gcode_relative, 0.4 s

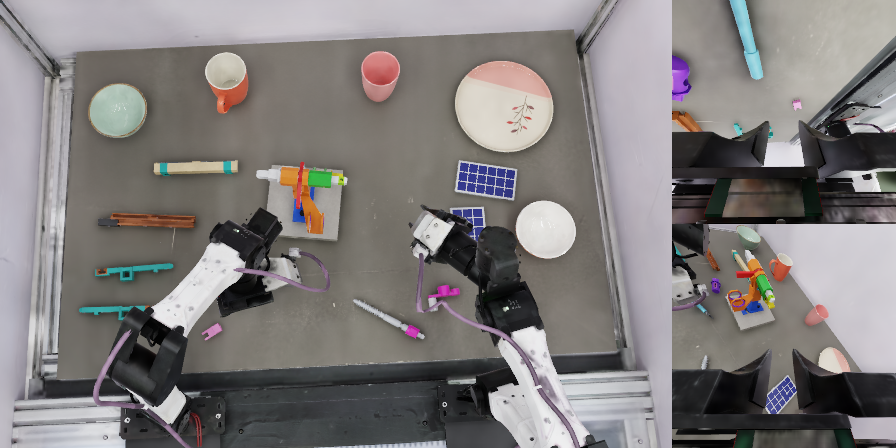R 312 -169 238, 69 66 -30, 72 -57 39, 31. L 212 198 69, -18 12 -98, -95 -27 14, 46. Camera -14 -11 1441, 26 -1 -97, -5 -100 0

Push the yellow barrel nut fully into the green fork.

T1 G91 G1 X7.5 Y7.4 Z-6.5 A-3.3 B-8.5 C3.4 S33.7
T2 G91 G1 X15.4 Y-3.6 Z1.4 A-4.5 B1.1 C-4.4 S50.3
